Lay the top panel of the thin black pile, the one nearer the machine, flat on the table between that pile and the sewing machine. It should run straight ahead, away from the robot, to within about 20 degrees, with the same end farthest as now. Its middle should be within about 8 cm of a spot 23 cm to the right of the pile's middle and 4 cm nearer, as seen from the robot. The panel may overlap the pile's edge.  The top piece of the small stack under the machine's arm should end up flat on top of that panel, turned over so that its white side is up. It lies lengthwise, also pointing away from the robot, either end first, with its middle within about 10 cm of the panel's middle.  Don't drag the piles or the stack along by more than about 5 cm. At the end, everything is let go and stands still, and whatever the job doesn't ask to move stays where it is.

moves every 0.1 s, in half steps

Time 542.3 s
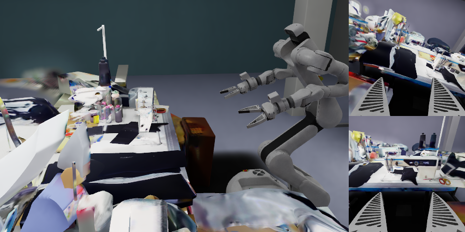C521 R578657776407535489488500599118e741607775 L589653646406534490480471594119e750613680 E500536

B505499502 E501501
B510497501
B514496502
B518494502
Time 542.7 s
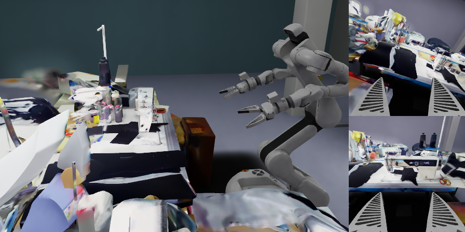C521 R576657776407535489488500599118e739607775 L588653646406534490480471593119e749613681 E500536

B519493502
B520492502
B520492502
B521492502
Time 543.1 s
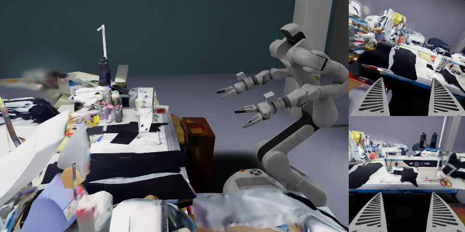C521 R572657776407535488488500599118e735607776 L584653646406534490479471593119e745613682 E500536

B521492502
B521492502
B521492503
B520493503
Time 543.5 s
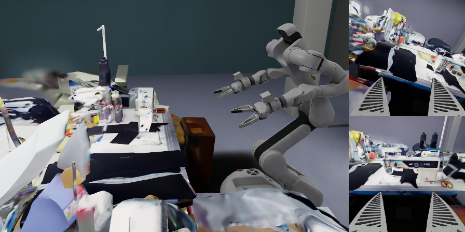C521 R567657777407535488487500599118e730607777 L579653647406534489479471593119e740613683 E500536

B520493502
B520493502
B520492502
B521492502
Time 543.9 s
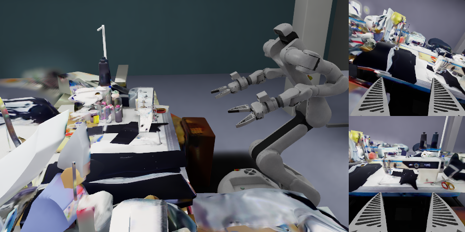C521 R562657777407535488487500599118e725607778 L575653647406534489478471593119e735613684 E500536

B521492502
B521492502
B521492503
B520492502
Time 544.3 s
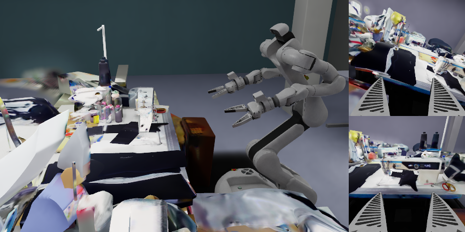C521 R557657778407535487486500599118e720607780 L570653648407534488478471593119e731613685 E500536

B520492502
B520492502
B520492502
B520492502
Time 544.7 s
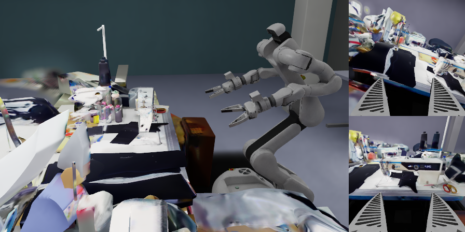C521 R552657779407535487486500599118e715607781 L566653649407534488478471593119e726613687 E500536

B521492503
B521492502
B521492502
B521492502
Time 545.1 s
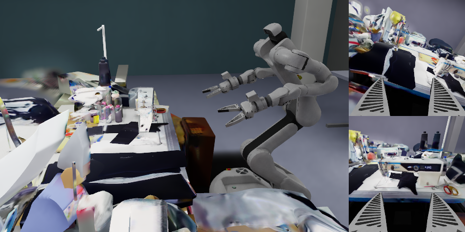C521 R547657779407535487486500599118e710607782 L561653649407534488477471593119e721613688 E500536

B520492502
B520493502
B520493502
B520493502
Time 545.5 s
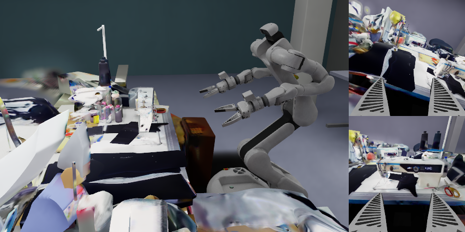C521 R542657780407535486485500599118e705607783 L557653650407534487477471593119e717613689 E500536

B520492503
B520492503
B520492502
B521492502
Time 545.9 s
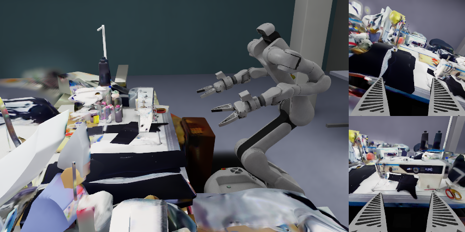C521 R537657780407535486485500599118e700607784 L553653650407534487477471593119e712613690 E500536

B521492502
B521492502
B521492502
B520492502
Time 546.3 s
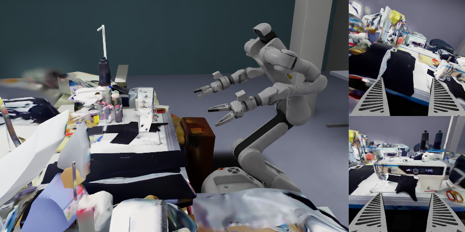C521 R532657780407535486485500599118e695607785 L548653651407534487476471593119e708613691 E500536

B520492502
B520492502
B520492502
B520492503
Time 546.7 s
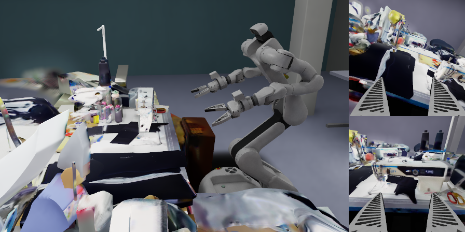C521 R527657781408535485484500599118e690607786 L543653651407534486476471593119e703613692 E500536

B521492502
B521492502
B521492502
B521492502
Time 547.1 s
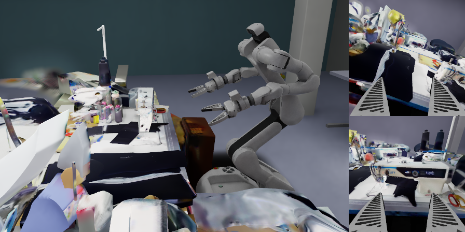C521 R522657781408535485484500599118e685607787 L539653652407534486476471593119e698613693 E500536

B520492502
B520492503
B520493502
B520493502
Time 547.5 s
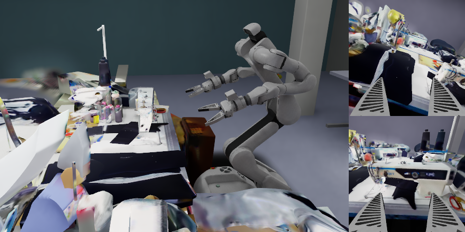C521 R517657782408535484483500599118e680607788 L534653652407534486475471592119e694613694 E500536

B520493502
B520492502
B520492503
B521492502
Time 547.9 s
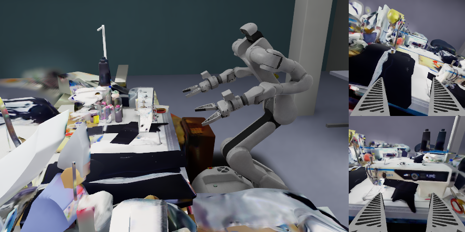C521 R512657782408535484483500599118e675607789 L530653653407534485475471592119e689613695 E500536

B521492502
B521492502
B520492502
B520492502
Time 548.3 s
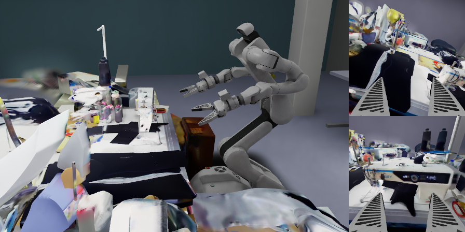C521 R507657782408535484483500598118e670607790 L525653653407534485475471592119e684613696 E500536

B520492503
B520492503
B520492502
B520492502
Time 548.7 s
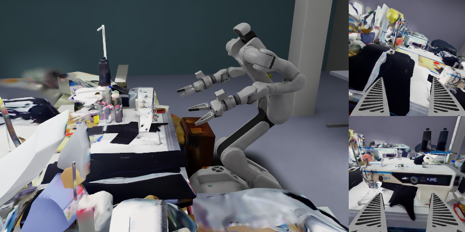C521 R502657783408535483482500598118e665607791 L521653653407534484474471592119e680613697 E500536

B520492502
B521492502
B521492502
B521492502
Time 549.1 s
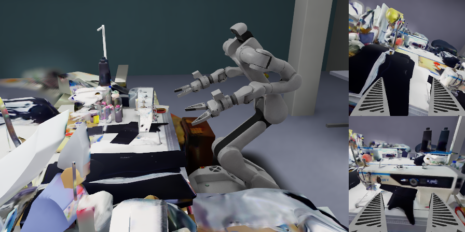C521 R497657783408535483482500598118e660607792 L516653654407534484474471592119e675613698 E500536

B521492502
B520492502
B520492502
B520492503
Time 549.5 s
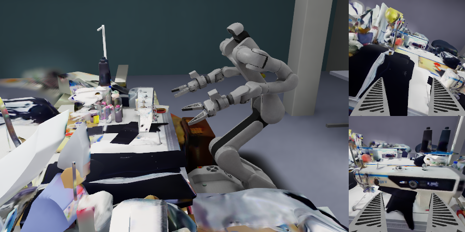C521 R492657783408535483481500598118e655607793 L512653654407534484473471592119e670613699 E500536

B520493503
B520493502
B520492502
B520492502
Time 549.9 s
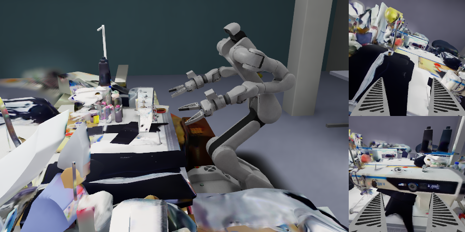C521 R487657783408535482481500598118e650607794 L508653654407534483473471592119e666613700 E500536

B520492502
B521492502
B521492502
B521492502
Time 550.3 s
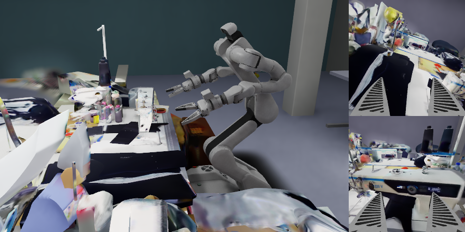C521 R482657784408535482481500598118e645607795 L503653655407534483473471592119e661613701 E500536

B521492502
B520492503
B520492502
B515494502
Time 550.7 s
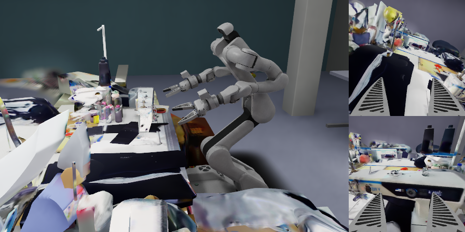C521 R477657784408535482480500598118e640607796 L498653655407534483472471592119e657613702 E500536

B511495501
B506497501
hold
hold
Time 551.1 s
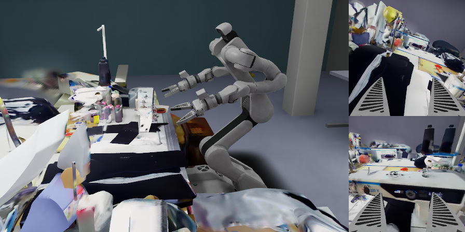C521 R475657784408535481480500598118e638607796 L497653655407534483472471592119e654614701 E500536

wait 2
L478514498497502495494
L456528495494502491494
L440534496492504488483e451594419
L434534501492506488486e441594409
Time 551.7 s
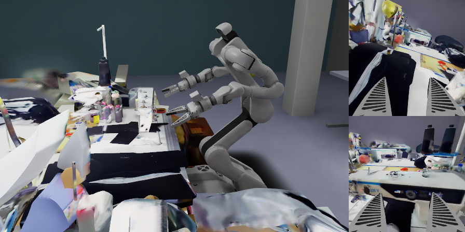C521 R475657784408535481480500598118e638607796 L489659654410540482471477593101e647627693 E500536

L436530506490508490494
L435530508492506490487
L434536503490504488487
L432536503490504488494
